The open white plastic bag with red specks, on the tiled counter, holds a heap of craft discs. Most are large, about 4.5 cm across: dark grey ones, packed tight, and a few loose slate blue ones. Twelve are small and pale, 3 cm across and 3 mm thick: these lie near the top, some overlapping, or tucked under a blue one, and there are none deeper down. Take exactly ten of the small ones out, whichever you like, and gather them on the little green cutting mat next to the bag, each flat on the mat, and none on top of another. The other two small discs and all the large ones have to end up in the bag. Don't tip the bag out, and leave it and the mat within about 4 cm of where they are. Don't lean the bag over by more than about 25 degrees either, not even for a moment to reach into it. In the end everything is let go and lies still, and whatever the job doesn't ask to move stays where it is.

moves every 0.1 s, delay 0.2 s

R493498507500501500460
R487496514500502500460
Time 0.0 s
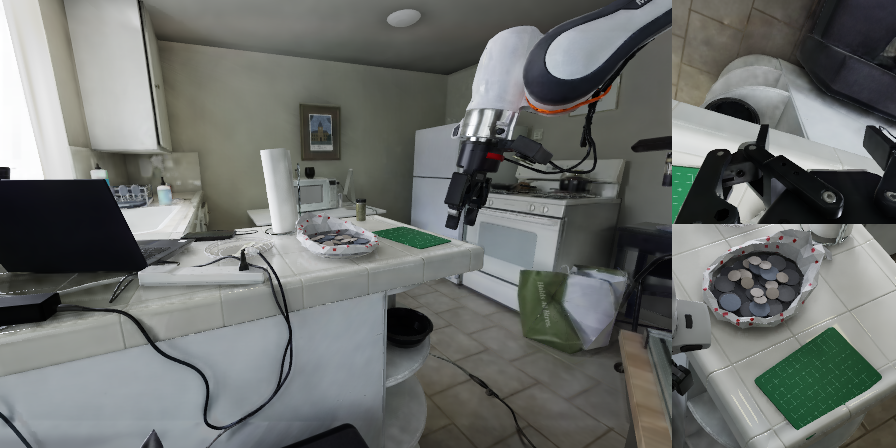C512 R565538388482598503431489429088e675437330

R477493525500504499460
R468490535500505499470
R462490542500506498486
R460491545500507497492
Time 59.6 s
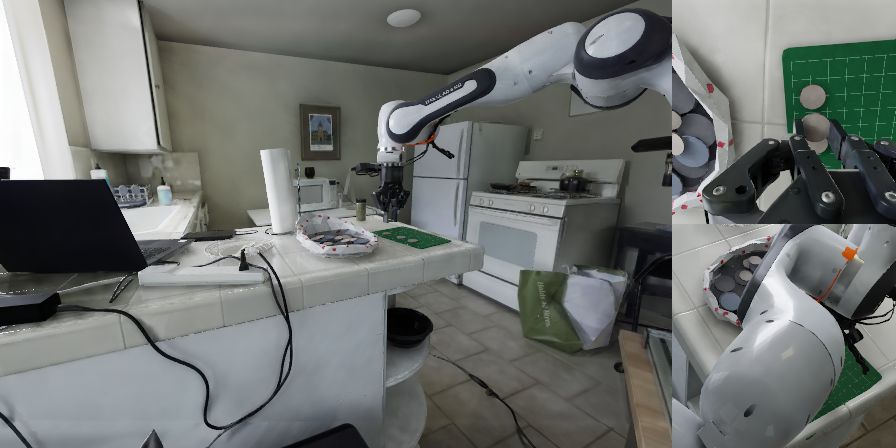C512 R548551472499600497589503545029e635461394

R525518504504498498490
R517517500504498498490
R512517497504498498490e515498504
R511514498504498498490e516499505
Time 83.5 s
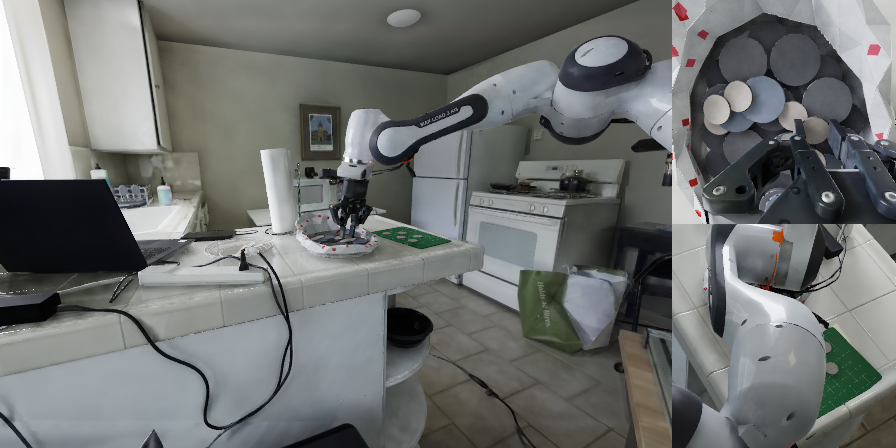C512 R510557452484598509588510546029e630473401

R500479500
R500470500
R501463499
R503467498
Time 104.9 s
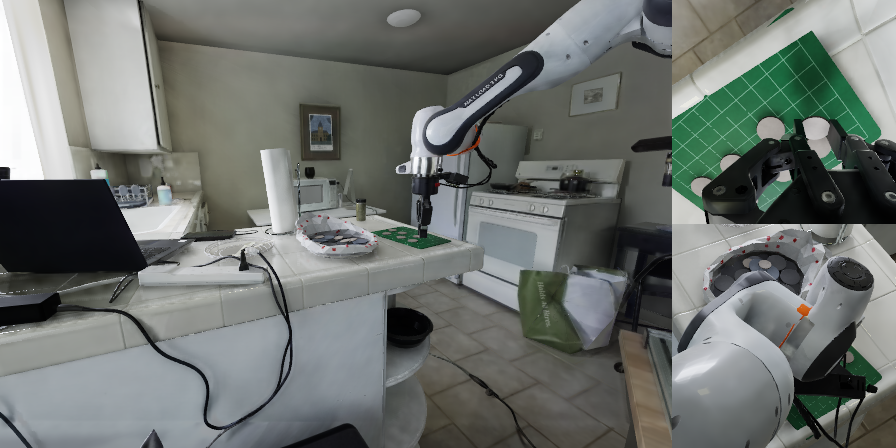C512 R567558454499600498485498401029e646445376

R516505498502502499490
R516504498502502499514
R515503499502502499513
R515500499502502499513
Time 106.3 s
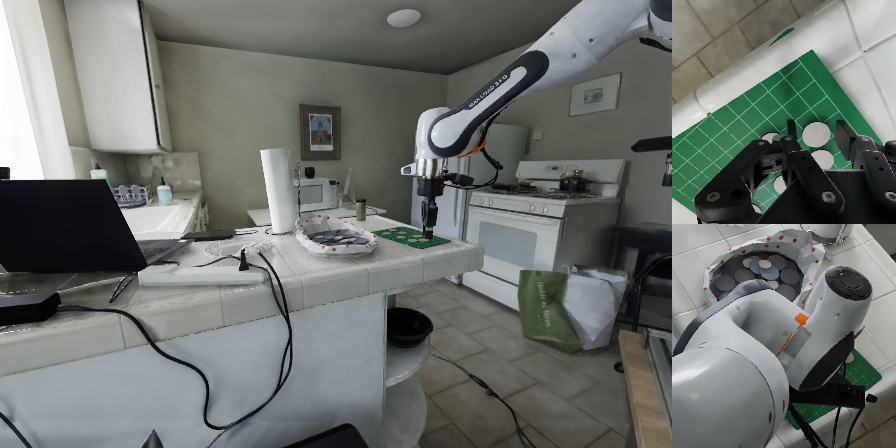C512 R571558453500600500483500401042e646444374

R498501501
R497502501
R497501501
R497501501
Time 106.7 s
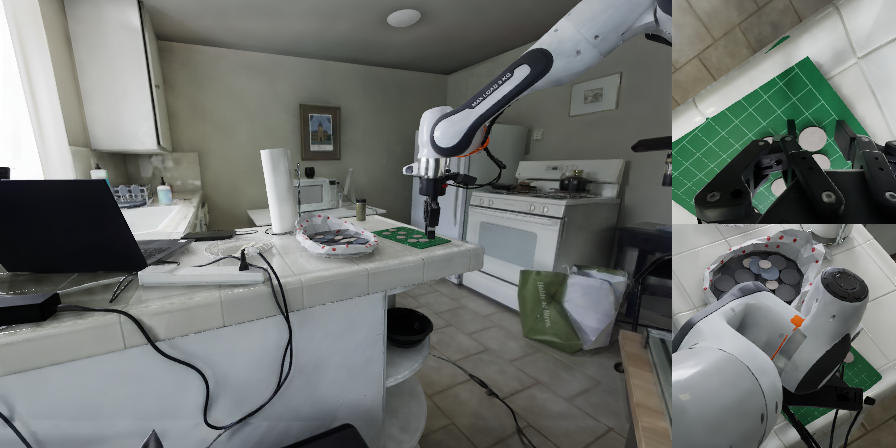C512 R572558452500600500484500401042e647443373

R497501501
R497501501
R497501501
R497501501
R497501501
R497501501
R498501502
R498501502
R498501502
R499501502
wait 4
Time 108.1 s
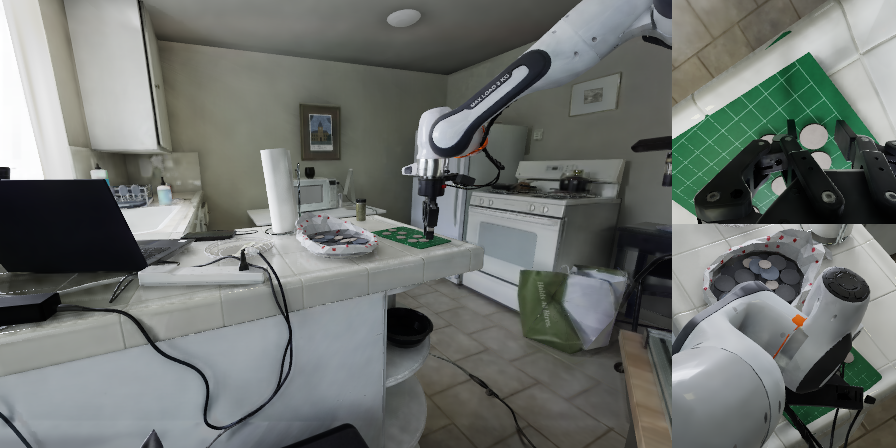C512 R571559453500600500484500401042e646444373

R497489499
R493479498
R480475495501501498500
R469475492501502496500
R463478489501503496500
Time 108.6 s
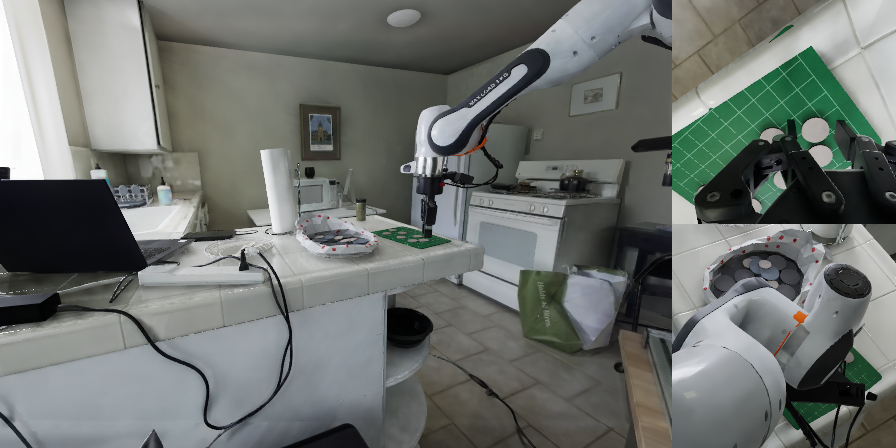C512 R569556454499600500484500401042e646444373

R459485490501504494500
R458492494502504493500
R457496498502504493500
R455499499503505493500
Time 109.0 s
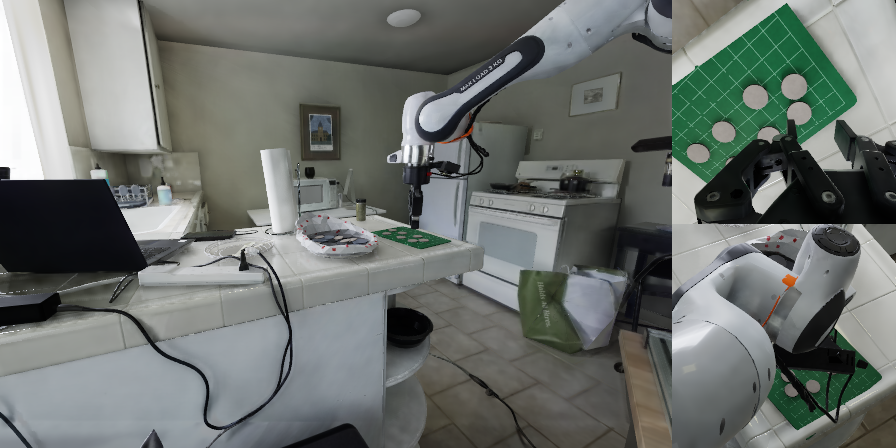C512 R556549449501600500483500402042e642445374

R454499500503505493500
R454498501503505492500
R453497501503505492500
R453497503504506492500
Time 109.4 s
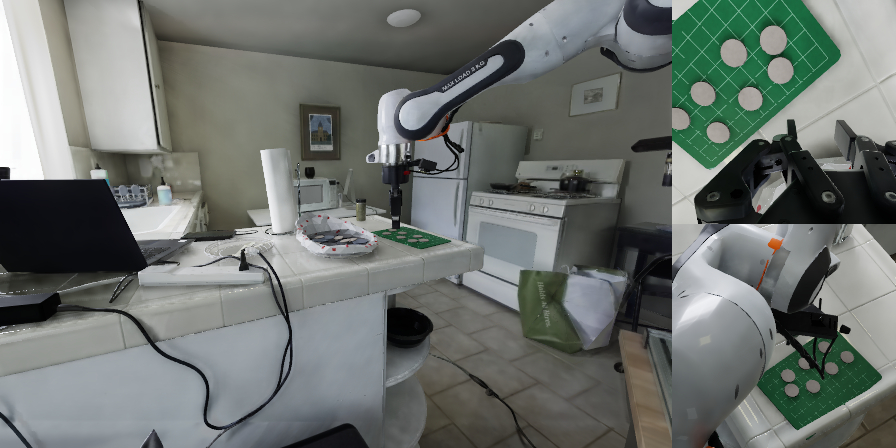C512 R542549446506600501480502402042e634451379

R453497504504506493500
R453499505505506493500
R455500506504506494500
R459501507504505494500
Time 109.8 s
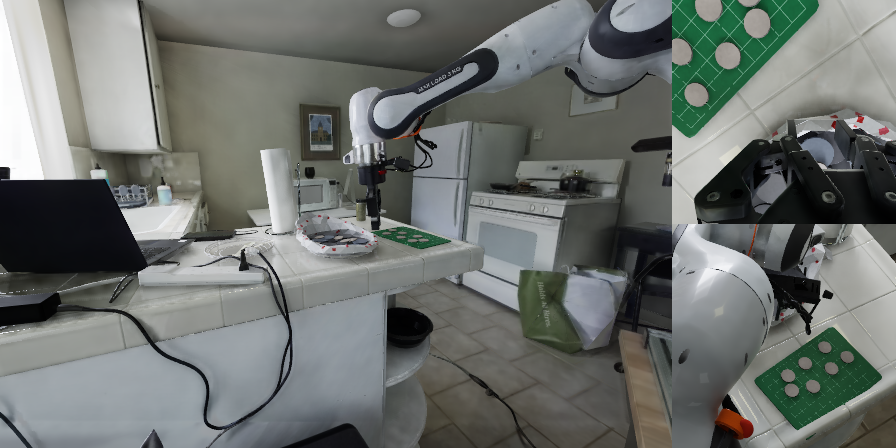C512 R528548442511599501477504403042e624460384

R469500509504505495500
R476503511504505496500
R482505511504505497500
R486505511504504497500
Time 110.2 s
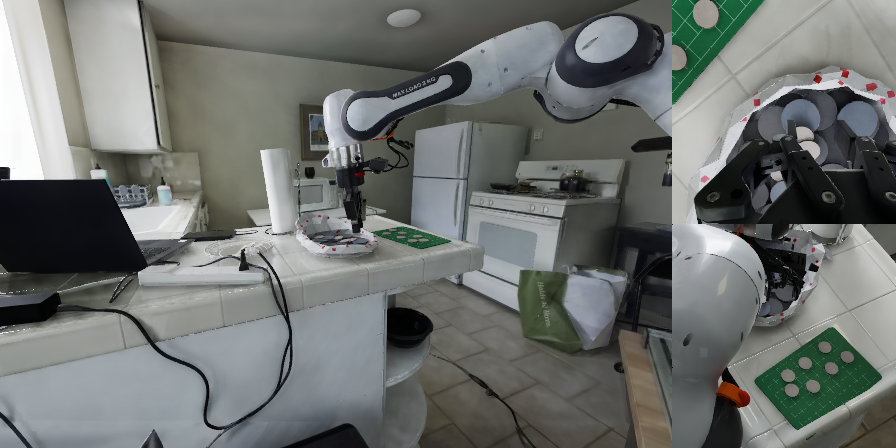C512 R516550440515599502476505403042e613470385

R489504511505504497500
R491502510505504497500
R494499510505504498500
R498500511504504498500
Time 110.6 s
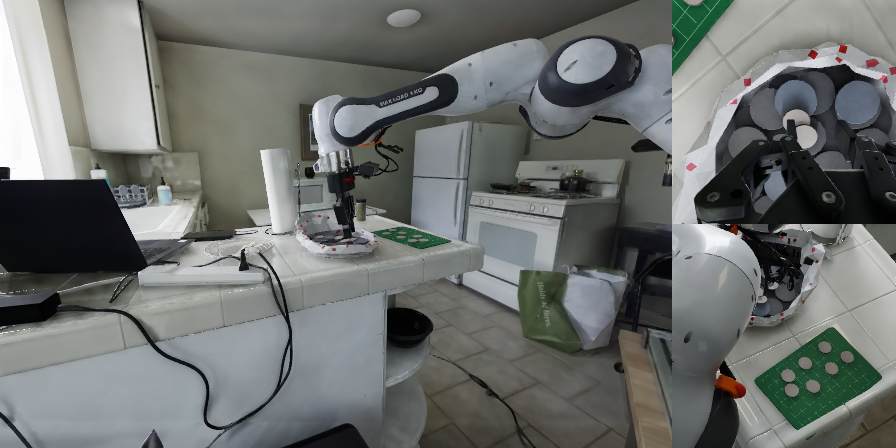C512 R511553440516599502475506403042e608476386

R501501511504503498500
R503502512504503498500
R503504511505503498500
R503502511505503498500
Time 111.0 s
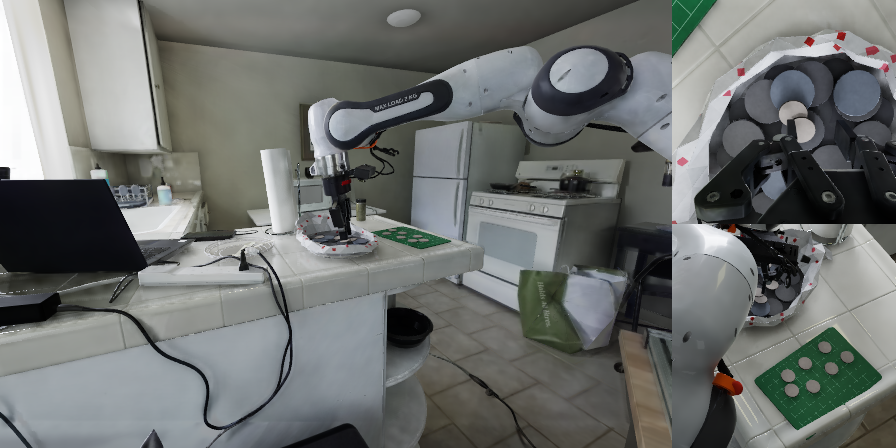C512 R510555440517599501475505403042e606479386

R502499511505503498500
R502497511505503499500
R502495511505503499500
R502495511505503499500
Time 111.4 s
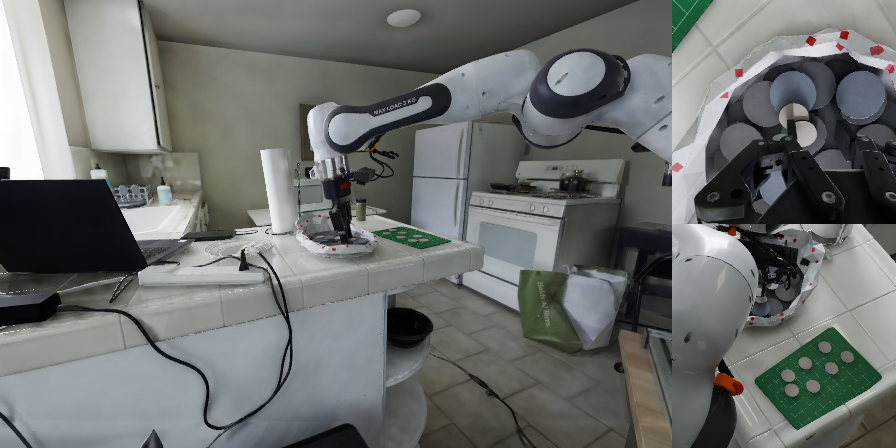C512 R510556440517598501475506403042e606480386

R502495511505503499500
R502496508504502499500
R501497504
hold
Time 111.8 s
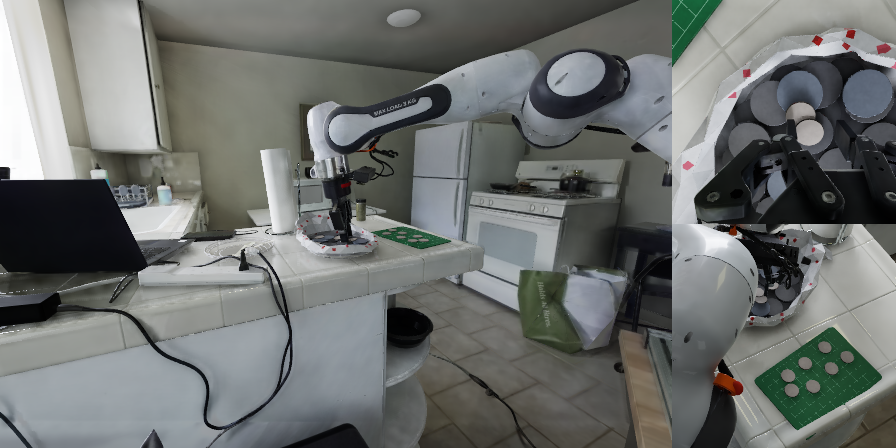C512 R510555443518598505473510404042e605480386

hold
hold
hold
hold
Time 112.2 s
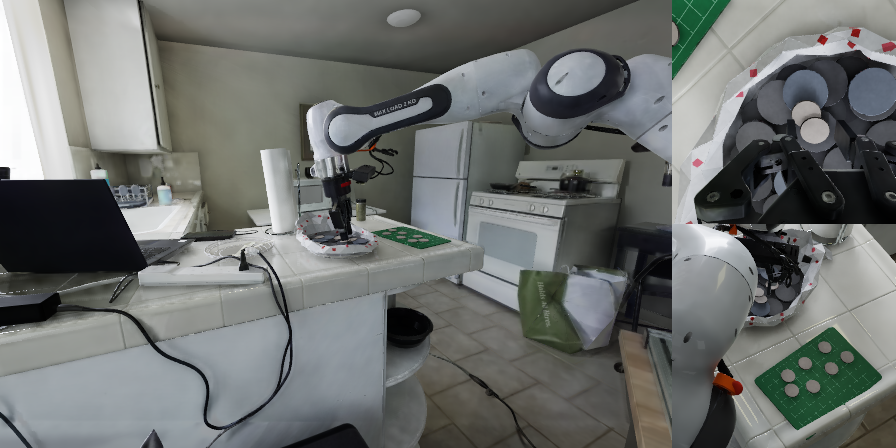C512 R510555443518598506472511405042e605480386

hold
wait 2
R499501502499505504505
R497502504500510507505
R496503505500514510505
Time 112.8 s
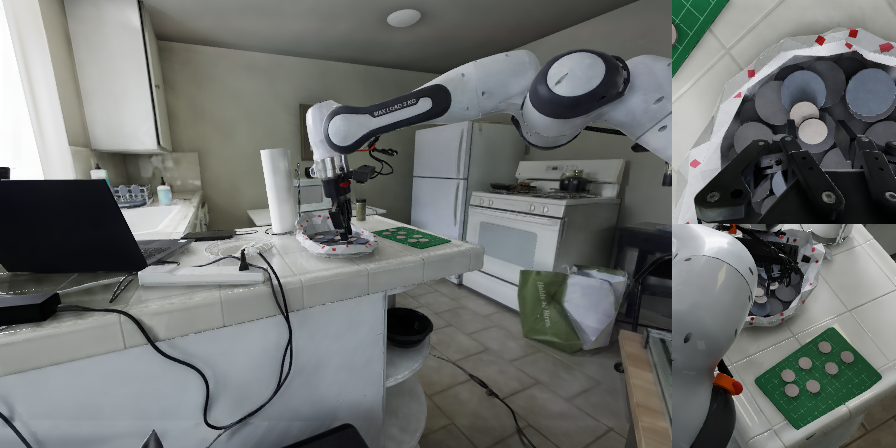C512 R510555443519598505472511405042e606480386

R496504504500516512500
R498505501499517512500
R500503497499517512500
R503504494499512509500
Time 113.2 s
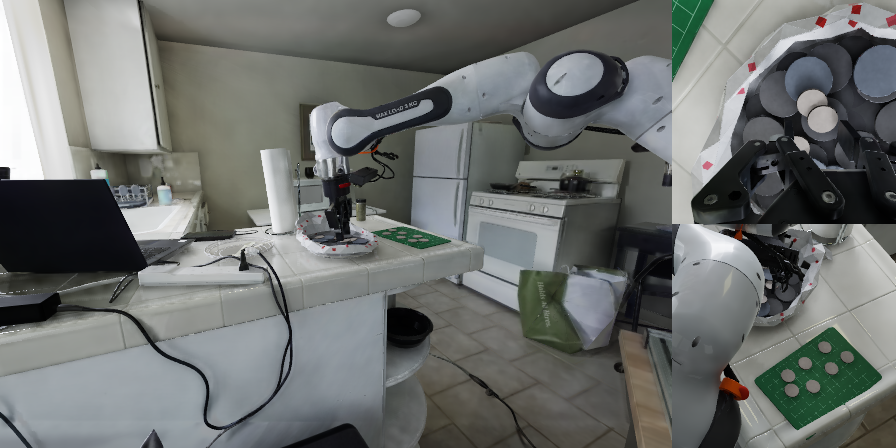C512 R507557447510599506457510410047e607479388

R505507492498507506500
R507507490498504503500
R507506490497502503500
R506507491497502502486
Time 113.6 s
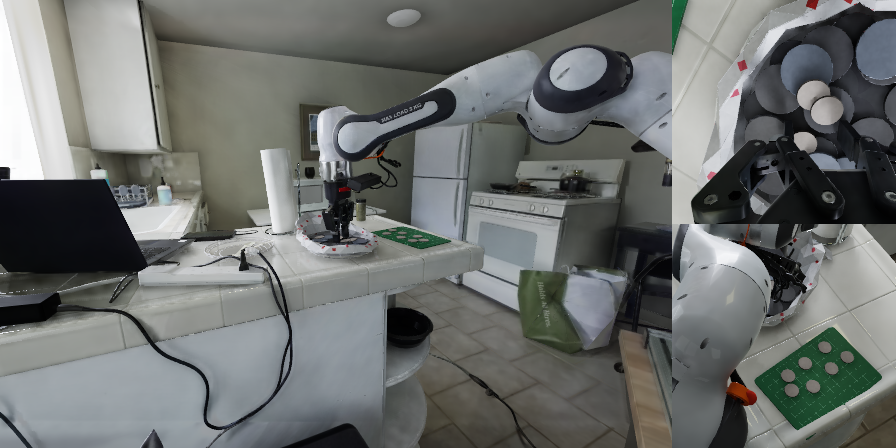C512 R506558448505600507448508415047e609477389

R506507491497502502486
R507508491497502502473
R508508493498501501485
R508508493498501501487
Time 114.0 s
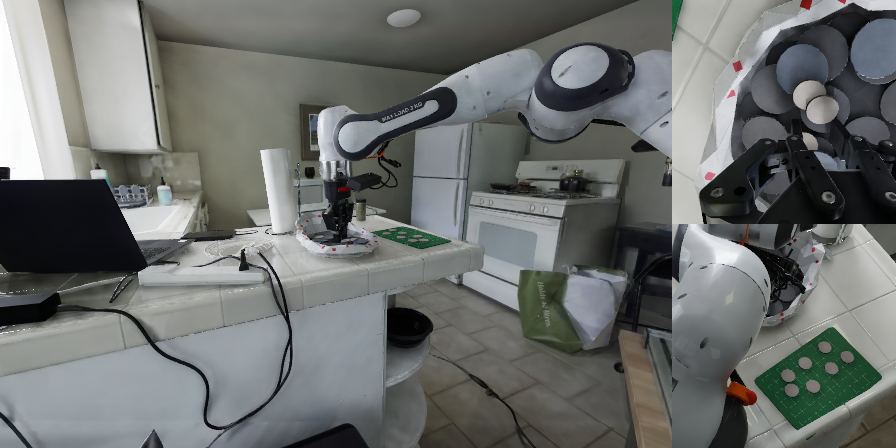C512 R506558447504600506448507415032e610477389

R509506494e508488498
R511499493
R512493493
R512486493
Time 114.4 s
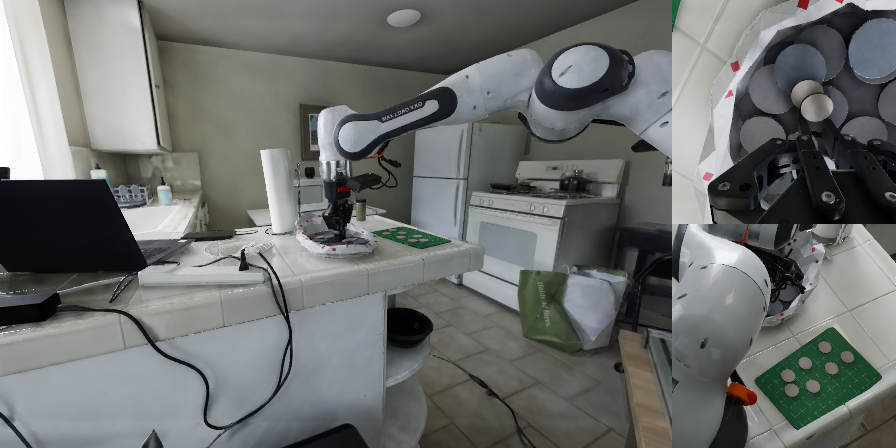C512 R506558447504600506448507415019e610476389

R511479493
R511472493
R511468492497501501500
R510475492497501501500
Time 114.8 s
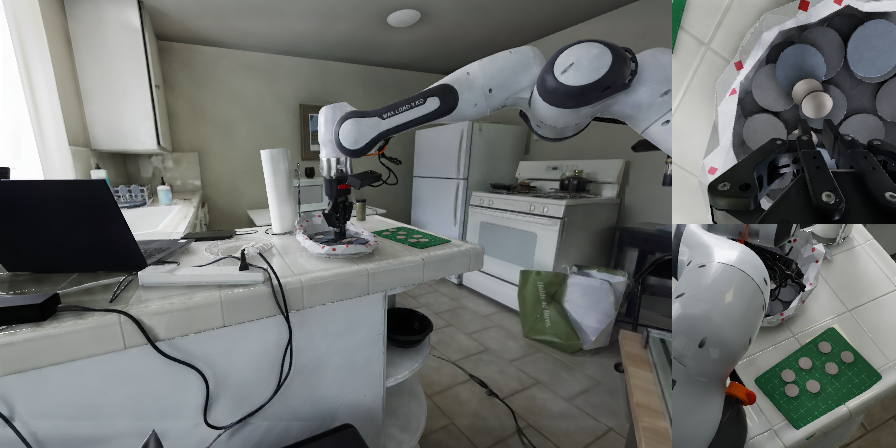C512 R506553447504600507448508415019e611475388

R508483492496501501500
R507492493496500501500
R506497493496500501500
R506498493496500501500
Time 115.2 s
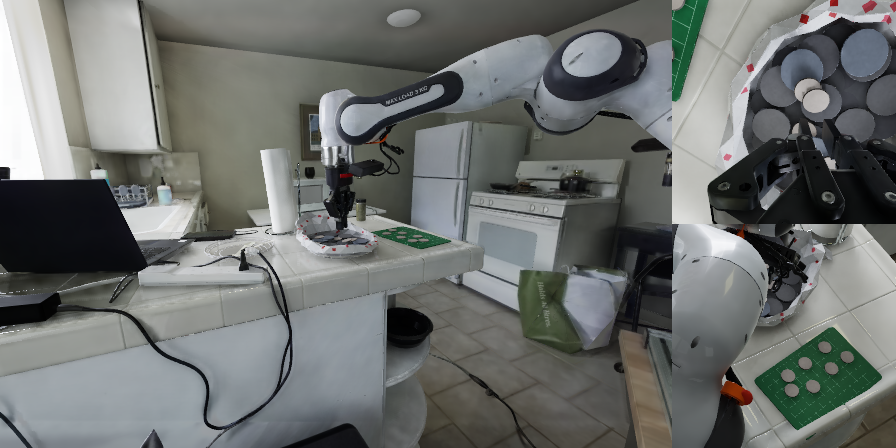C512 R507548447504600508447508415019e611473387

R506498493496500501500
R506497495497500501500
R506497497
R506498497
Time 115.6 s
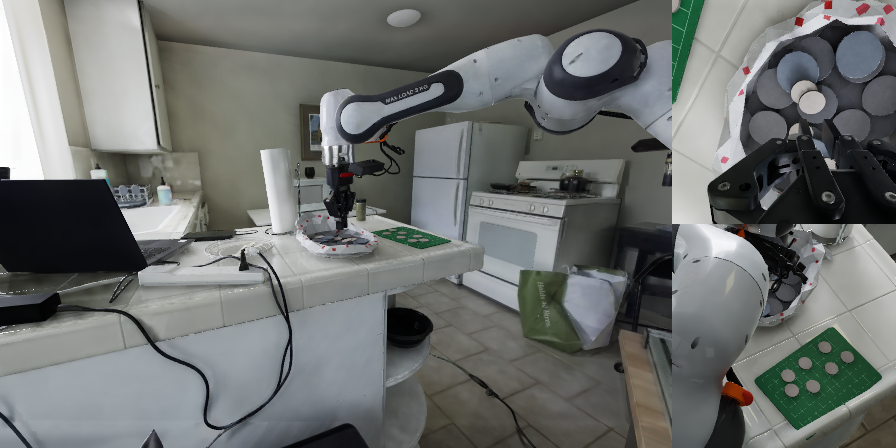C512 R507548445503600504446505416019e612472387

R504499498
R502500499
hold
R498501502
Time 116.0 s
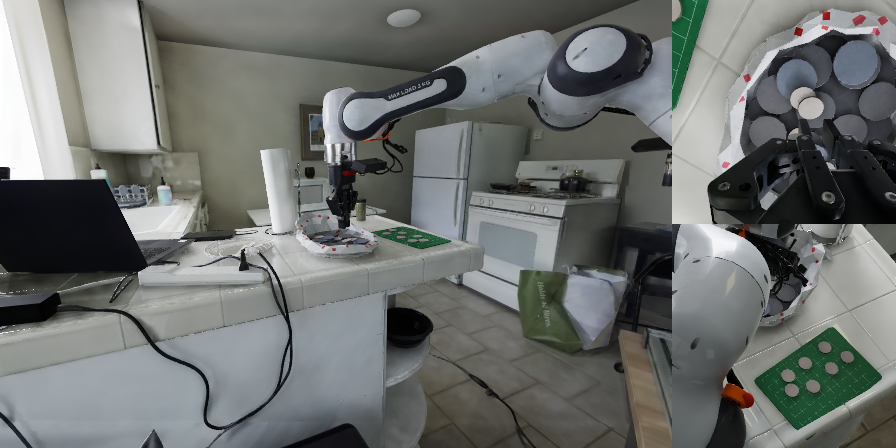C512 R509548444503600503447505415019e613471387

R497501502
R496501502
R497501501
R497500500
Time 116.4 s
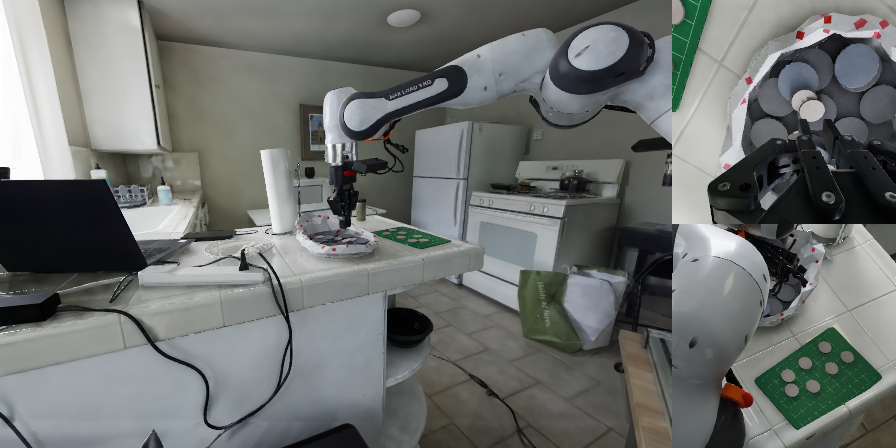C512 R509548445503600504447505415019e613470386

R498501500
hold
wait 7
R496501508501494499525
R492502515502489499525
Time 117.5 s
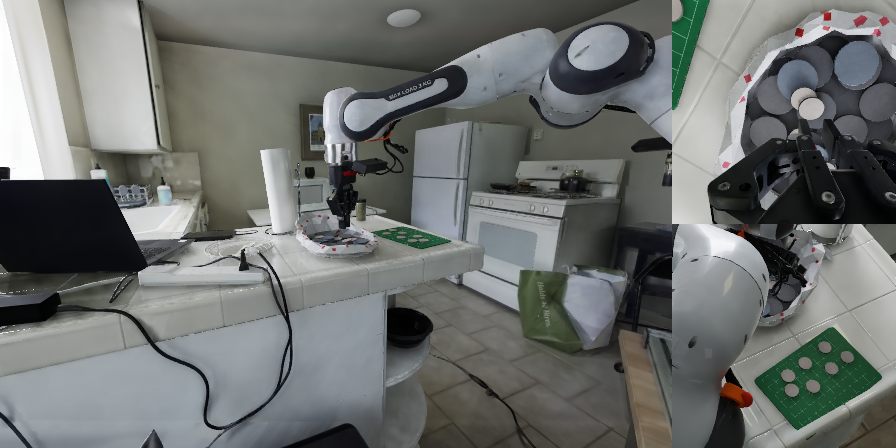C512 R509548445503600504447505415019e613470386

R492502515502490499524
R491506517503488499510
R492509517503488498500
R493510518504487498500
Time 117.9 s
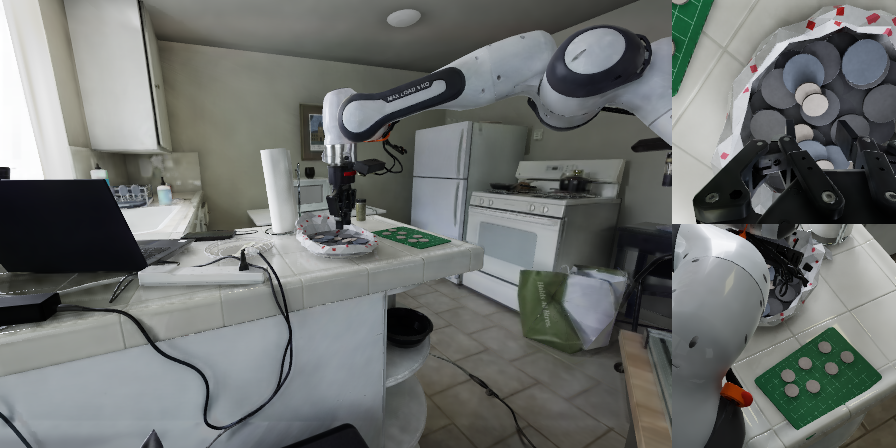C512 R507549447502600504457505410044e612472387

R493509519505489498500
R494508516505492498500
R495508514505494498500
R496508512504496499500
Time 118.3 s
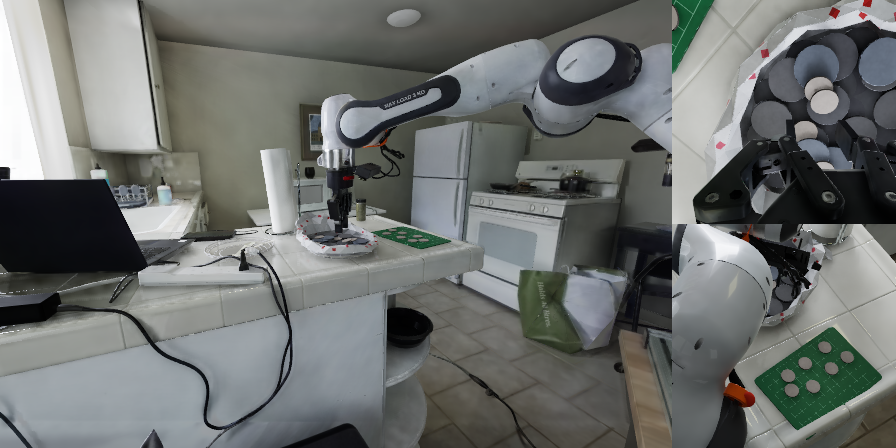C512 R506552449502600505467506406044e611475388

R496508512504497499500
R497507512504498499500
R498504511504498499500
R498502510504499499500
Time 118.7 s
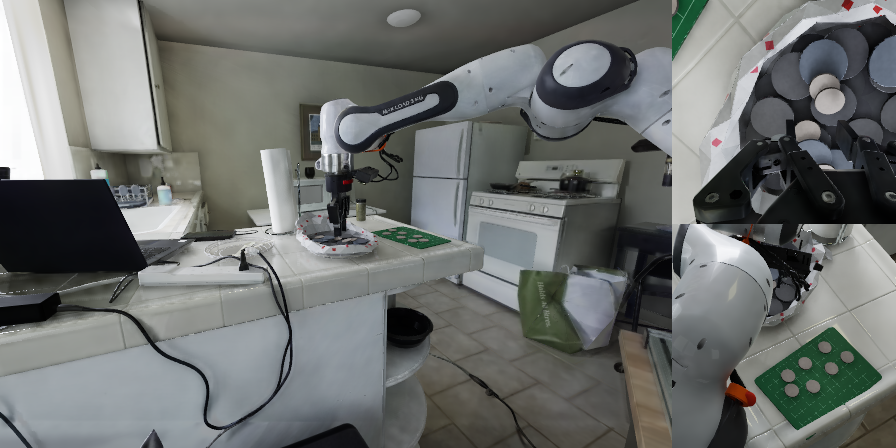C512 R506554449502600506470506405044e610476388

R499500510504499499500
R499500510504499499500
R499500510504499498500
R498500507
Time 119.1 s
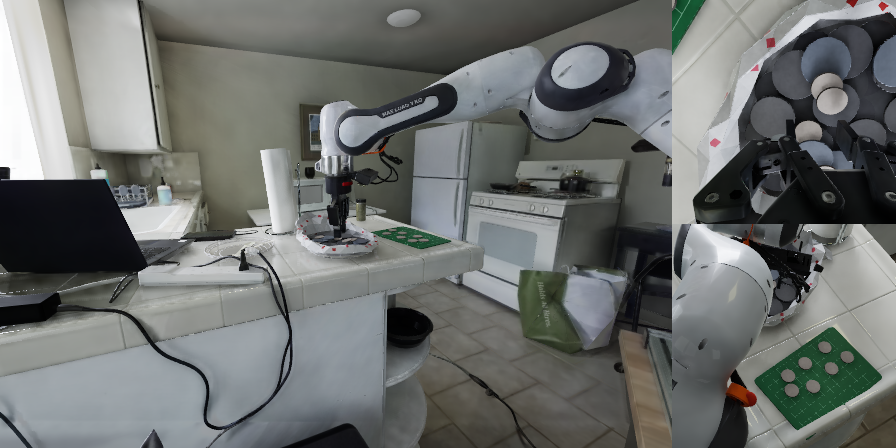C512 R506555450502600507470507405044e610477389

R498500504
R498500501
hold
R501499499
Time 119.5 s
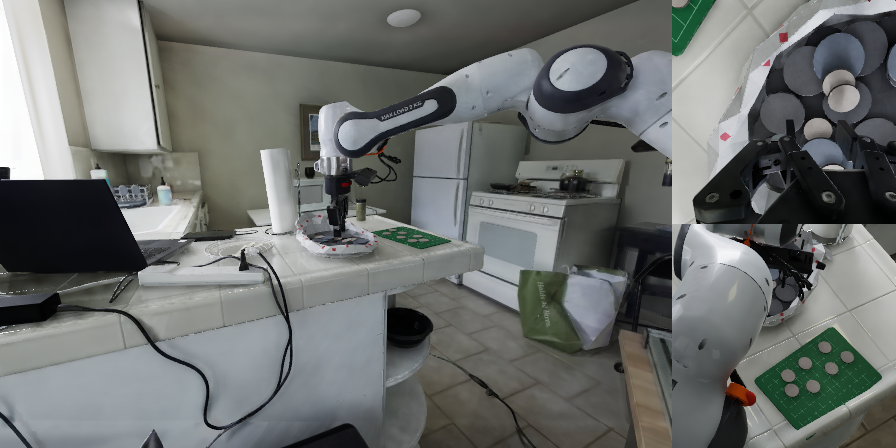C512 R505555452503599510472511405044e609478389

R502499498
R502499498
R501499498
hold
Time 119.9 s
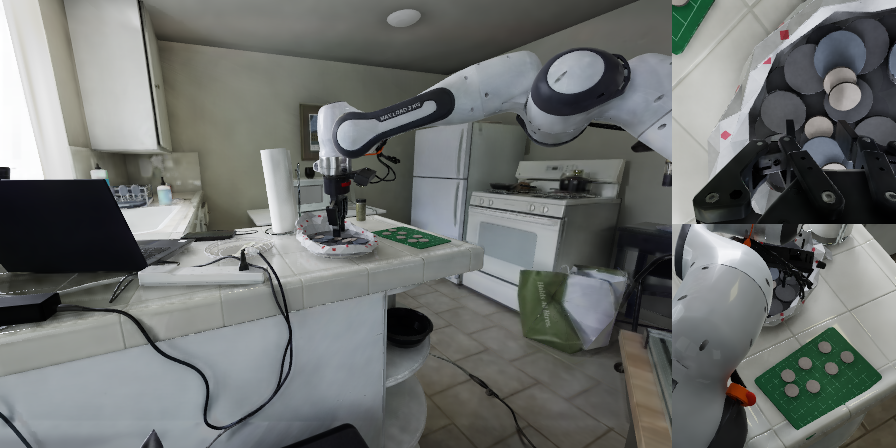C512 R505555452503599510471510405044e609478389

hold
hold
hold
R500500499494501502460
R499501497489501504460
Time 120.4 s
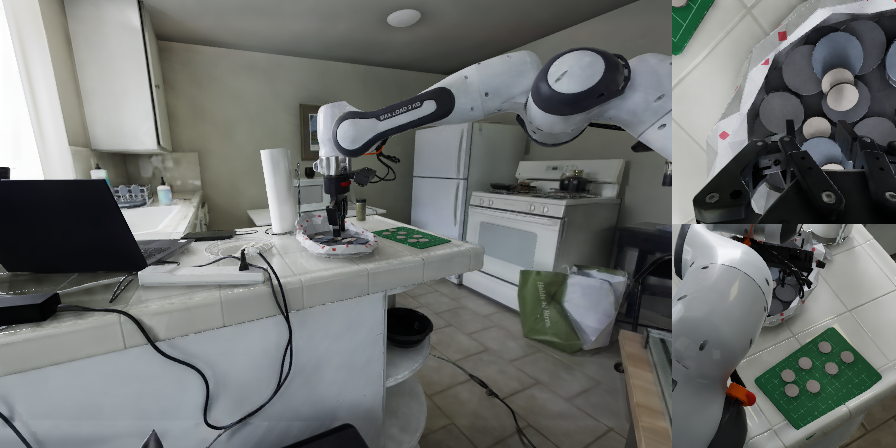C512 R505555452504599510471510405044e609479389

R498502497489501504462
R497503497490500504479
R496509496493499504500
R495513494494498503500
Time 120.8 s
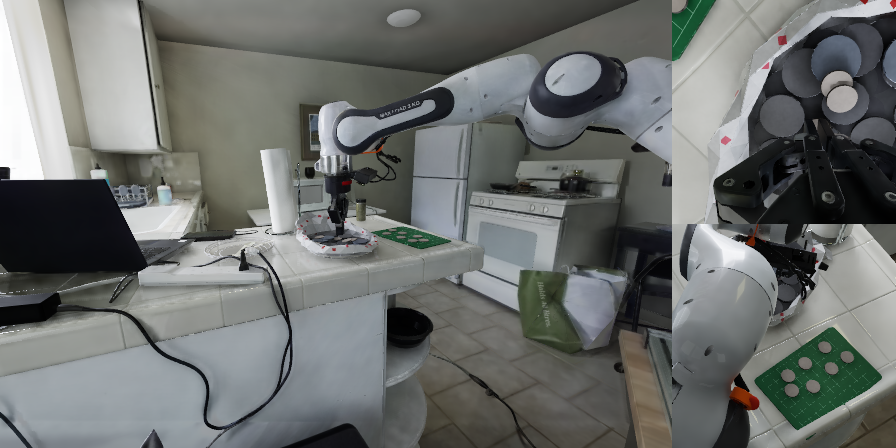C512 R506555452503600505469506405004e609480390

R495514493495498503500
R495513494496498504500
R492509491496498504496
R491508487496498504514
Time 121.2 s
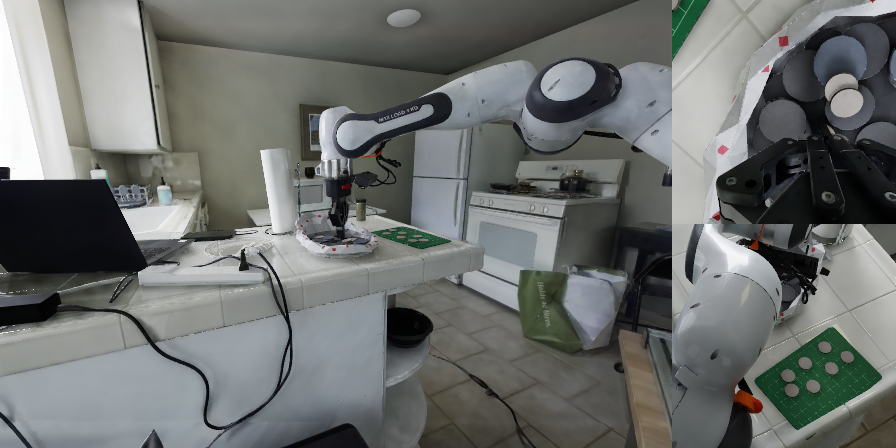C512 R506557452504600503469504405004e608482391

R490508483496498504500
R489508481496499504500
R491508482496499503489
R493507485497499502486
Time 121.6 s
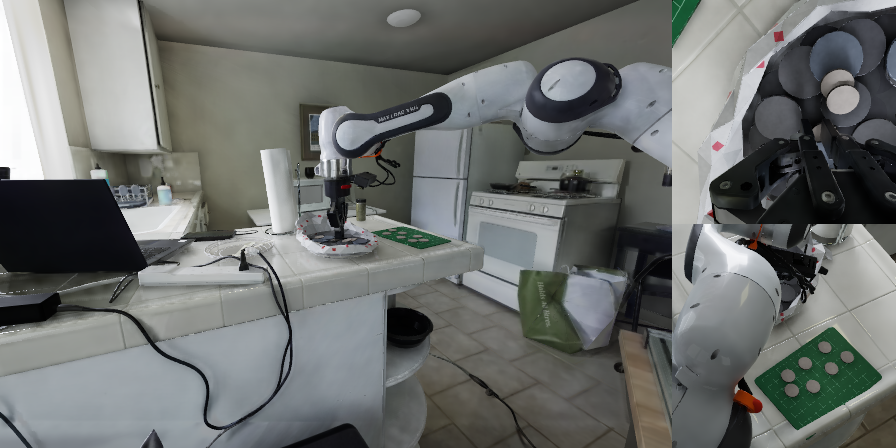C512 R504557451502600503470503405018e608482391

R496501488497500502487
R498494493497500502500
R499492494497508502534
R499491494497515502534
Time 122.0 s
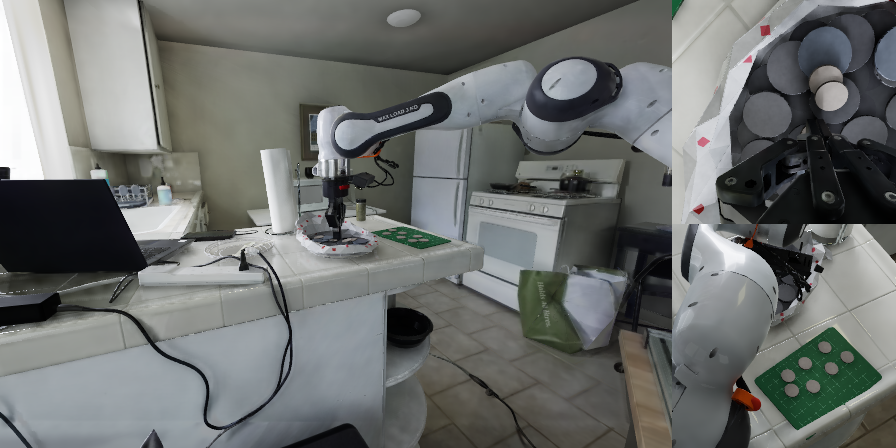C512 R503557449502600502471503404004e608482391

R499494494497521502533
R499498493497524502519
R500499493498518501505
R500499494498510501500
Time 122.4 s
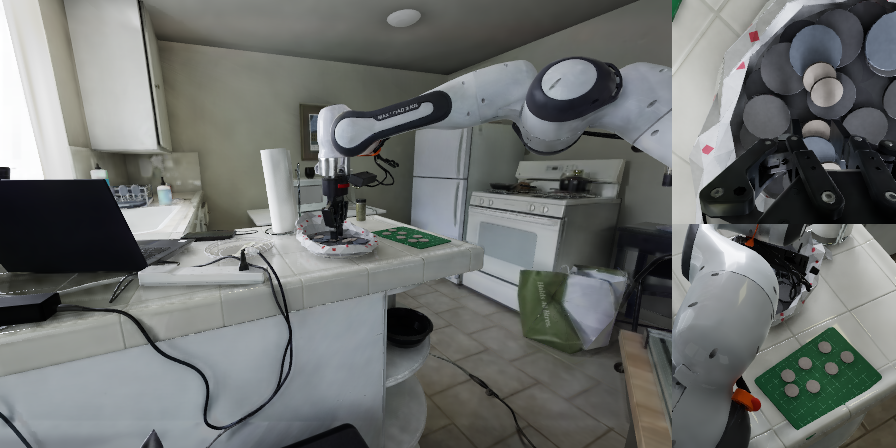C512 R503556449501600502455502411039e608482390

R499498494498505501500
R499497494498502501500
R500497495498502501500
R499497495
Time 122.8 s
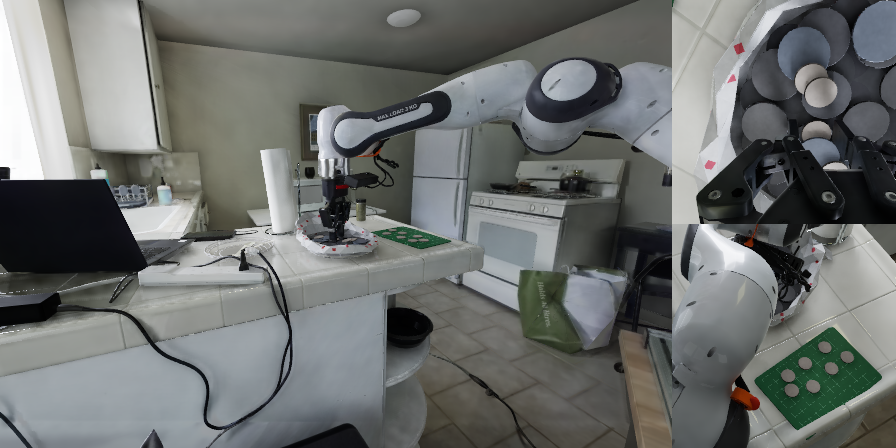C512 R503557449502600502448502415038e608482390

R500496496
R500496497
R500496498
hold
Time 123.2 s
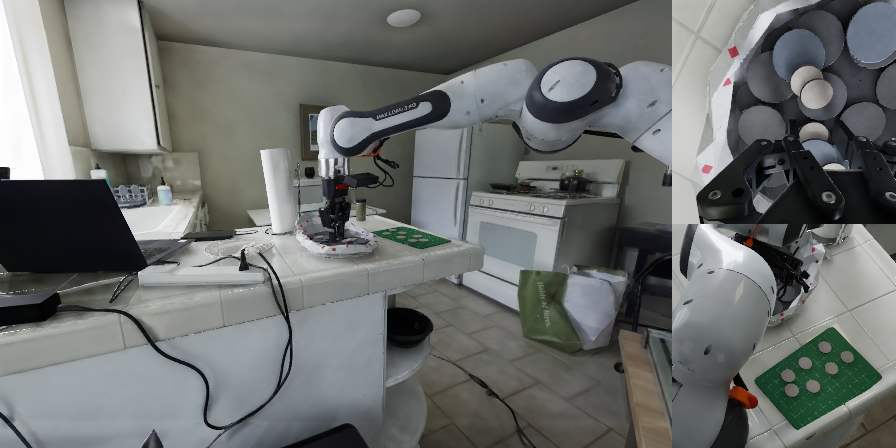C512 R503556448501600500446500416038e607481390

hold
R502503499
R502503499
R501502499
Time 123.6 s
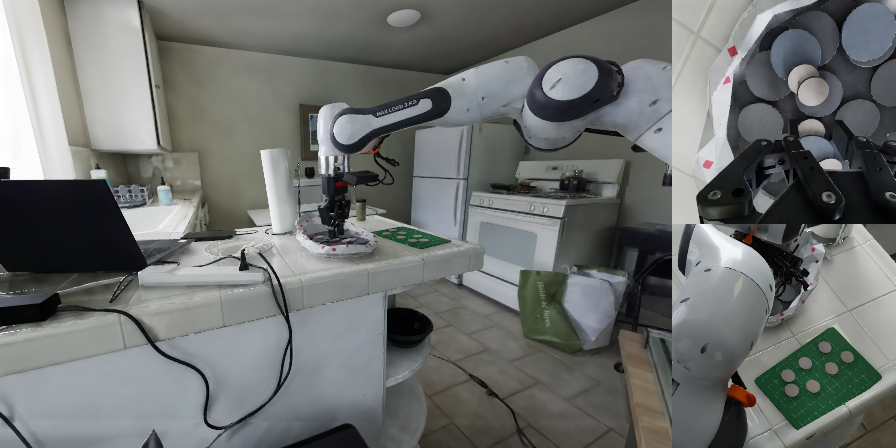C512 R503556448501600500446500416038e607481389

hold
hold
hold
hold
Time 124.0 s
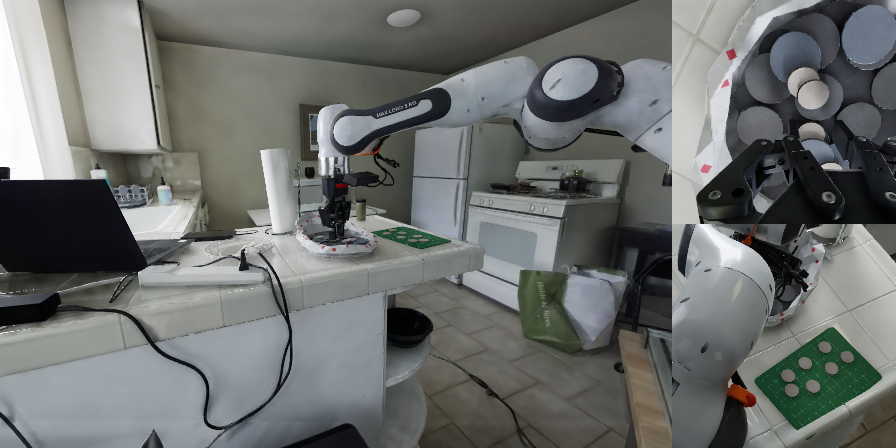C512 R503556447501600500446500416038e608481389

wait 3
R499506503
R498511504
R498513504
R497513503
R496511502499499501480
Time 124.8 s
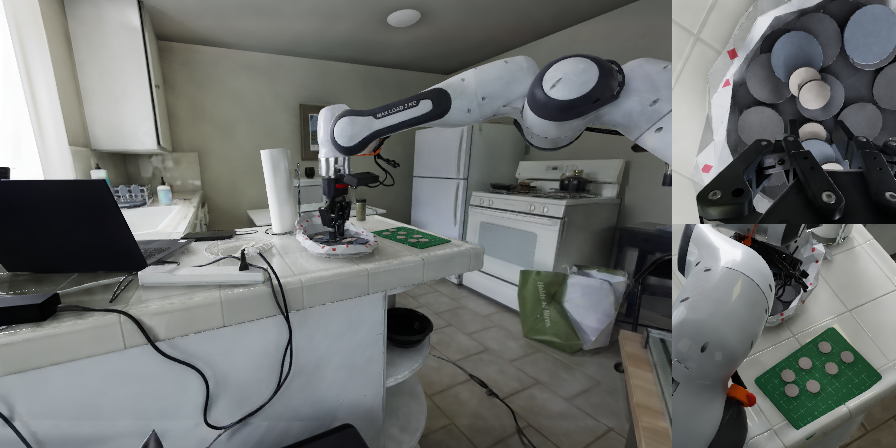C512 R503557448501600500446501416038e608481389

R495509502499499501480
R495507502499499501482
R496506502499499501491
R499500500499499501491
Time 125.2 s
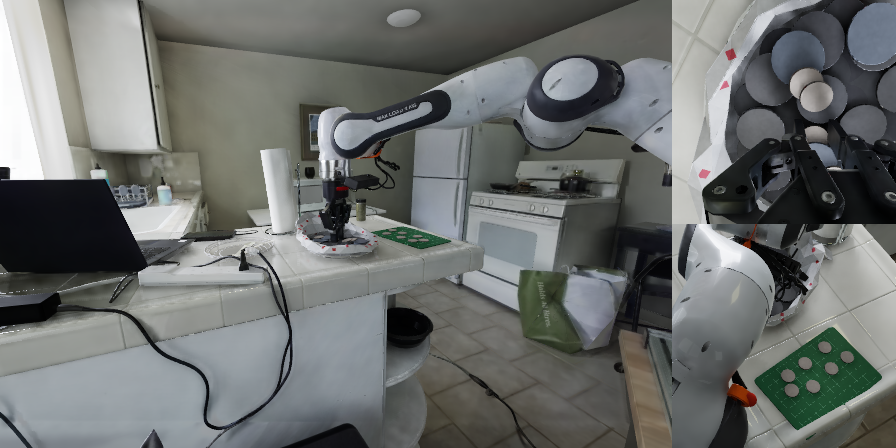C512 R503558448501600500447501416028e608480389

R503493498499499501491
R505486497
R508480495
R507472494
R506467493
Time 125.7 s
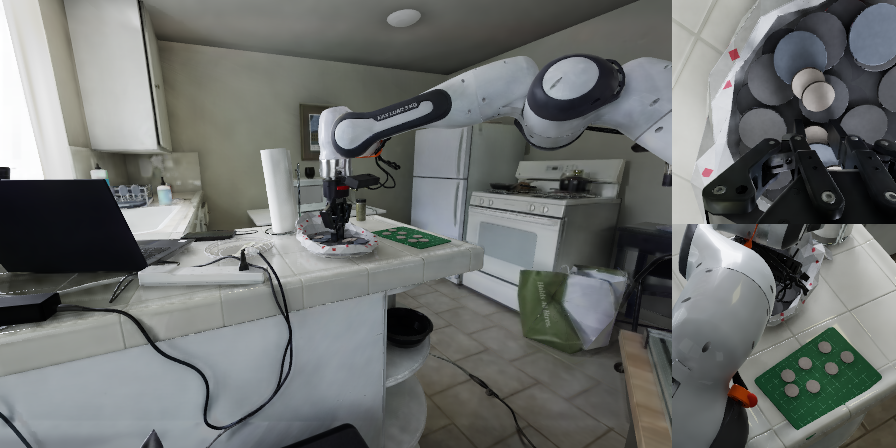C512 R504556448500600500447501415028e609479389

R505474493
R505484493
R504493494
R504498494
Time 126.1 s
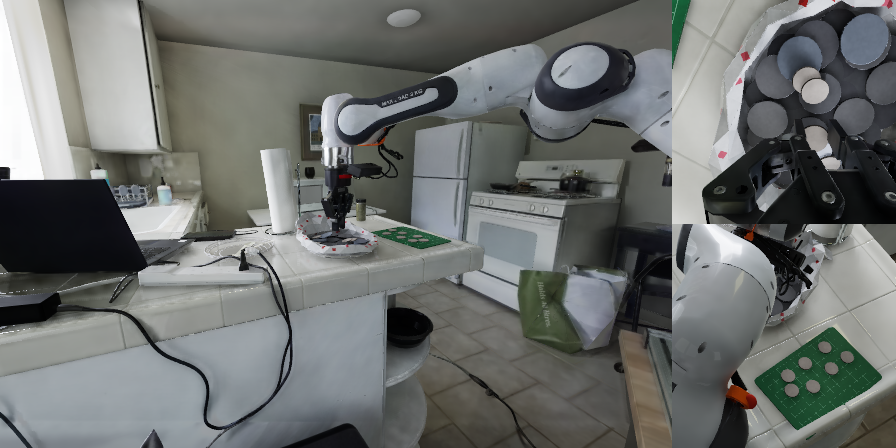C512 R504549448499600501447501415028e610476389

R503499495
R501499497
hold
hold
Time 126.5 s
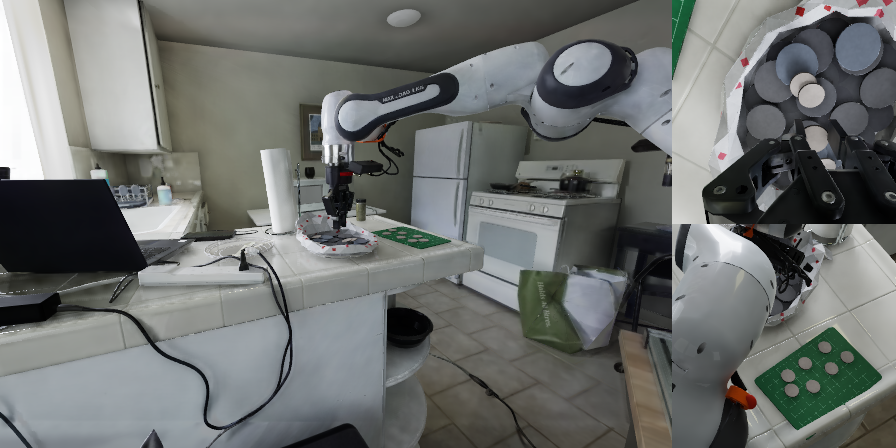C512 R505548447500600500447500415028e611476389

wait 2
R511498505
R522496510501498500490
R535496515501496500490
R544496518501494500490
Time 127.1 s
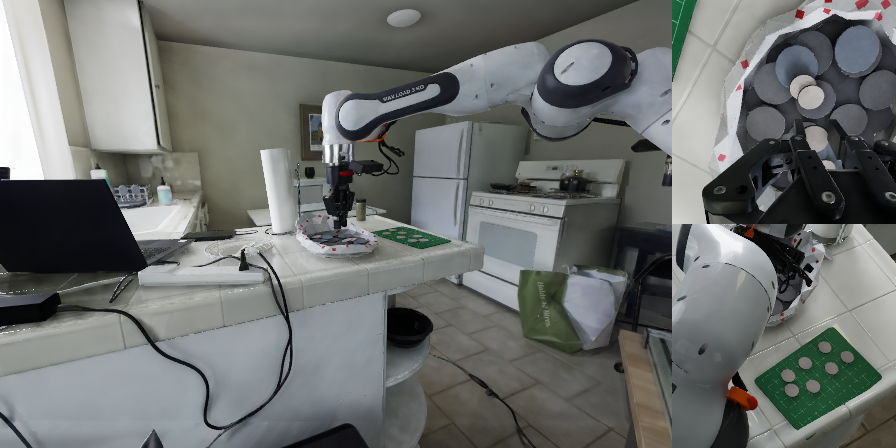C512 R507548447501600499448500415028e612474389

R548497518501494501490
R537498512501495501490
R537499511502495501490
R537500511502494501490
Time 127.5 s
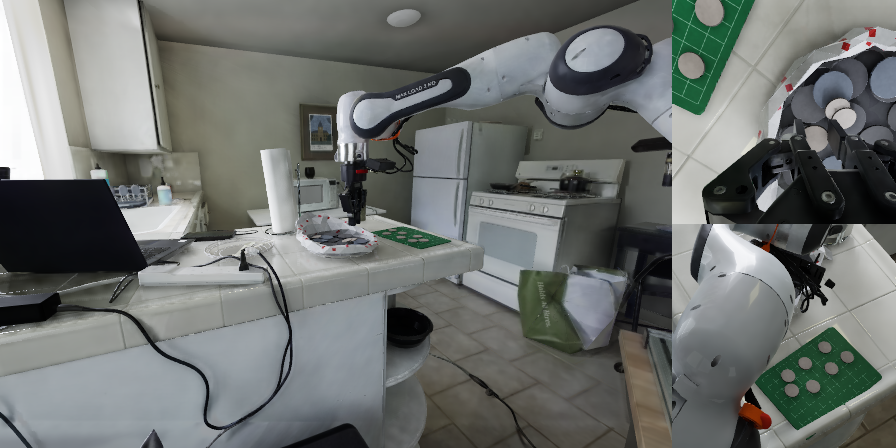C512 R520547454501600498453499412028e620468390

R540501513502493501490
R534501511502494501490
R536501513502494501490
R537501513502493502490
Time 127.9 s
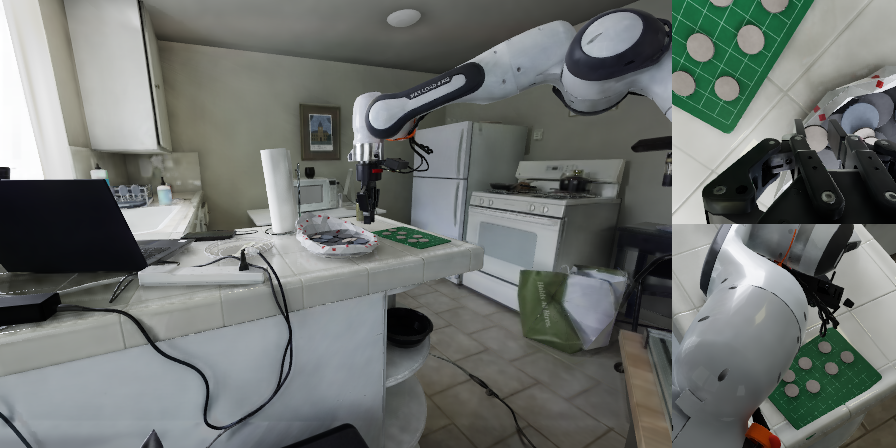C512 R531548458502600498458499409028e627463390

R541501515502492502490
R534501512502494502490
R536501513502494501490
R536501514502493501490
